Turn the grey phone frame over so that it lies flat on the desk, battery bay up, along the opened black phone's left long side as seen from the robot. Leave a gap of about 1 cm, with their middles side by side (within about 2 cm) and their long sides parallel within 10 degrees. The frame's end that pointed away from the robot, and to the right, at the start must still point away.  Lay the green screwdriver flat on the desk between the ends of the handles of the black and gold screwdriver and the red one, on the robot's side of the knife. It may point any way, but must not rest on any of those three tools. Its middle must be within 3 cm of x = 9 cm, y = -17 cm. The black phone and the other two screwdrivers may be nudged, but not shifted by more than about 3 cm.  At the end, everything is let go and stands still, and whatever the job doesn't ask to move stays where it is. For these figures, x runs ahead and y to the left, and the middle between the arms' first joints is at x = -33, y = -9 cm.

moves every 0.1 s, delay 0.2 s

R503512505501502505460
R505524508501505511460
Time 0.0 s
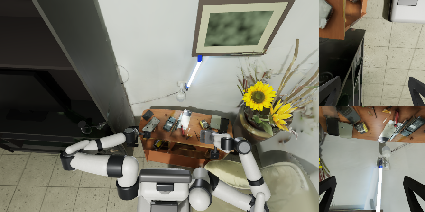C557 R569734353501581559400500502090e607728263 L456780361496600504503504400089e405692304

R511541513501509519460
R514550518502511524475
R516556520502513526491e474547485
R514554520502514526500e472546491
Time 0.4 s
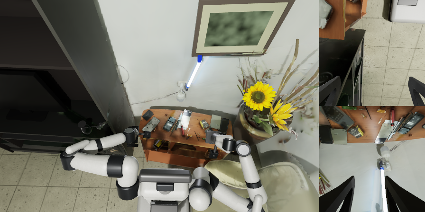C557 R572746358491580560402483509036e604735260 L456780361496600504503504400089e405692304

R513546521500519523500
R514541520496522519500
R511535514491524513500
R508531509487525508500e489516504
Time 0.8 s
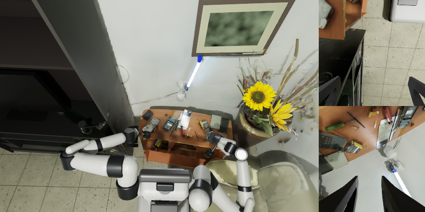C557 R577767366478574563417452529031e595750256 L456780361496600504503504400089e405692304

R505525506485524506500e489517508
R501520507486524507500
R505516509486525505500
R501519508485523505500
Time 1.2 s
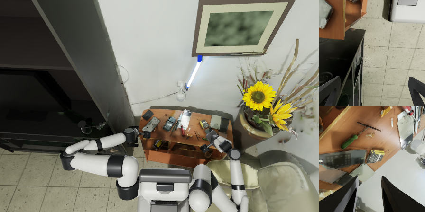C557 R581781370491584554439452564031e592755258 L456780361496600504503504400089e405692304

R503519507485523504500
R503517508486523503500
R503517508486523503500
R504518508485523504500e517486534
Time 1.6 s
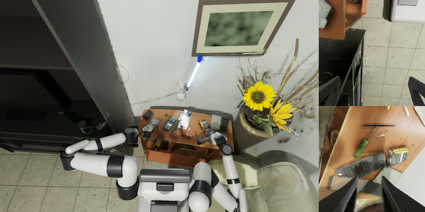C557 R582789373499593536469465589031e594756265 L456780361496600504503504400089e405692304

R506517508485523504500e520480537
R507515508486522502500
R505512508488519502500
R504510507490517503500e506486530
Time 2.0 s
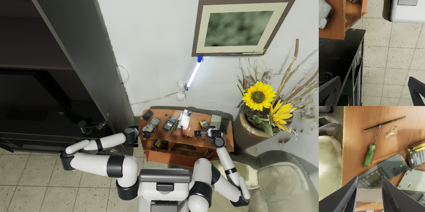C557 R582798376502599515502485599031e599752277 L456780361496600504503504400089e405692304

R502506506493512503500e508483524
R503504505495509501500
R502501504498505501500
Re502496504
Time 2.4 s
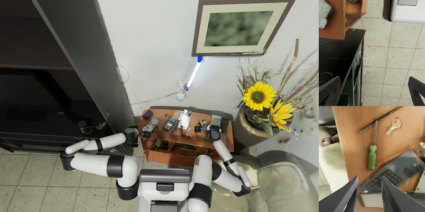C557 R584802377501600501522498597031e601748288 L456780361496600504503504400089e405692304

R498502498e502496501
R499502499
R499502499
R499502499
